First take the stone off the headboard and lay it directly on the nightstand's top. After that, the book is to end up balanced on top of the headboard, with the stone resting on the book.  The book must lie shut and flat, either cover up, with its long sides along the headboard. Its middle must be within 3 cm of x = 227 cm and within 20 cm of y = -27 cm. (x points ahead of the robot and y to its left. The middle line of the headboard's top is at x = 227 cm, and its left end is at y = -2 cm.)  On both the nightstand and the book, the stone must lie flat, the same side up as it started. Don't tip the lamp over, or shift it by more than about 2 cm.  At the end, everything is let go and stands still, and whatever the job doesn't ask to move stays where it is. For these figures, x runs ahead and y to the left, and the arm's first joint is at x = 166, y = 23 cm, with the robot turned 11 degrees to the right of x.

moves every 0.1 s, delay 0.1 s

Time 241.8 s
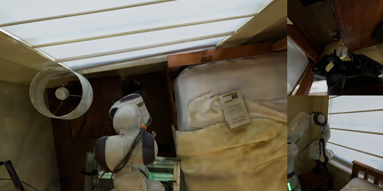C588 R472865253505598521402500522049e486705207

R474542509503495499490
R478535511503497500490
R476537511502497500490
R475539510502497500490
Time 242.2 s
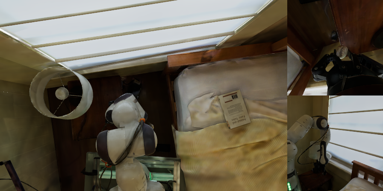C588 R465875251504598521401500517049e485711213

R472542509503496500490
R470546508503497500490
R470549508503497500490
R476542511
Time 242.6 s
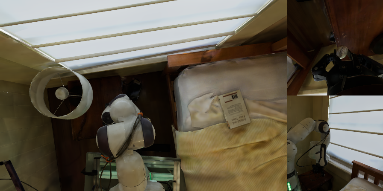C588 R458884248504598522401501512049e484719217

R478542512
R481540514
R485532515
R486531515
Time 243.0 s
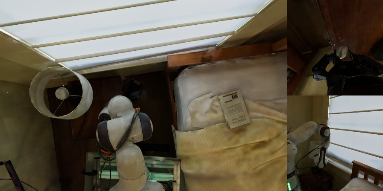C588 R453894247504598522401501511049e482728222

R488529515
R489525515
R491523514
R492522514
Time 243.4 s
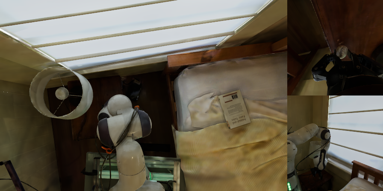C588 R451900247504598522401501510049e482734224

R494519514
R495518513
R495517513
R495516513
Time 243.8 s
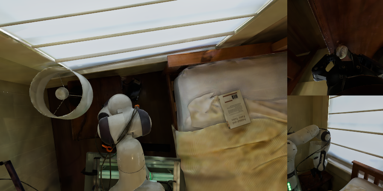C588 R450904247503598522401501510049e482738225

R495516513
R496515513
R496513513
R496511512
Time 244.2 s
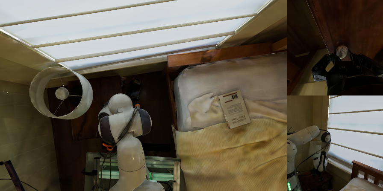C588 R450906248503598522401501510049e482740225

R496509512
R495507512
R495507512
R496507512
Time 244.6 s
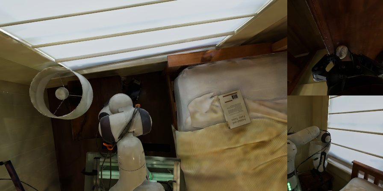C588 R450907248503598522401501510049e482741226

R496506510
R498505506
R499504504
R500504502
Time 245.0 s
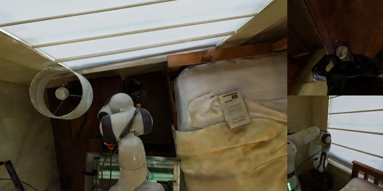C588 R449908250503597524401500512049e483742226

R500504502
R500504501
R500504501
R500504501500500500528
R500504501500500500528
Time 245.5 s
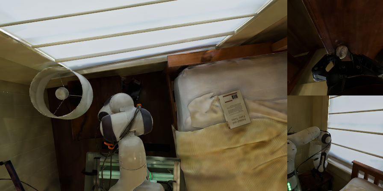C588 R449908250503597524401500512049e483742226

R500504501500500500528
R500503500500500500522
R500501499500500500513
hold
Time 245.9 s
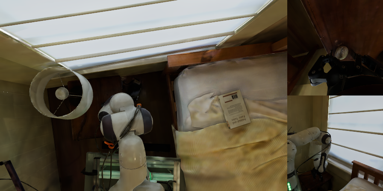C588 R449909251503597524401500512075e483744226

R500497500
R500496500
R501496500
R501496500
R501497500
R501497500
R501497500
R501489499
R501482497
R504468494
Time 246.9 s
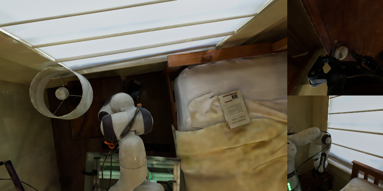C588 R449908251503597524401500512078e484742226

R507457492
R515445491
R522436491
R532430491
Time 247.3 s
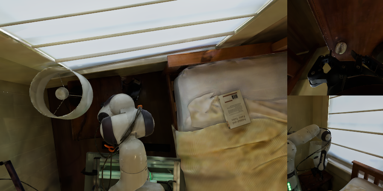C588 R450899251503597525401500511078e485734224

R539427490497500498500
R547427490496500496500
R552429490495501493500
R554432491494501490500
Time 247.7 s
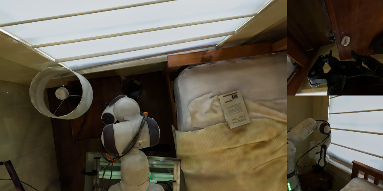C588 R463879250505597523401502512078e489715215

R554435491493501488500
R553437491492501487500
R552438490492500487500
R555439490491500486495
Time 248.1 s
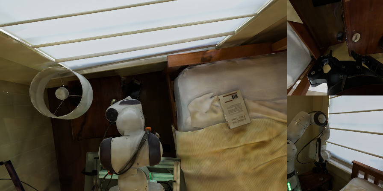C588 R478864249517597516402514514078e490701204

R559439489491500485495
R560439490491500486494
R559440491491501486500
R558440492491501487500
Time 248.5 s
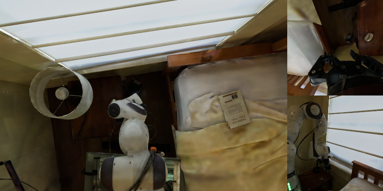C588 R496849248532594508406531514072e493689189

R556441493491501487500
R554442494491501488495
R554443494491501488495
R549452495492501489494
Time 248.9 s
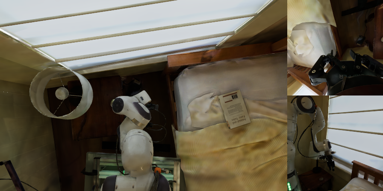C588 R514833246547588499413547513068e495682176

R545460497492501491500
R540469500493501493500
R541479502493501493500
R544486504493500493500
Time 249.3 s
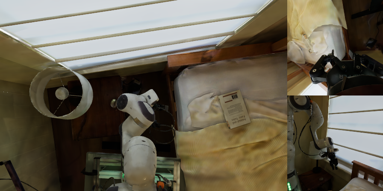C588 R530820243558581492420559511064e497680169

R545490506493500492500
R548497507493500492500
R549503508493500492500
R551508509493500492500
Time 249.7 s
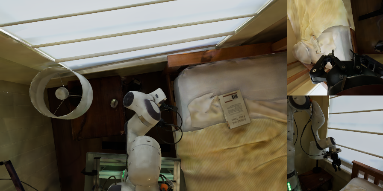C588 R542817242564576487425565510064e498680170

R538509510494499494500
R538510511494500494500
R540509511494500493500
R547509511494500492500
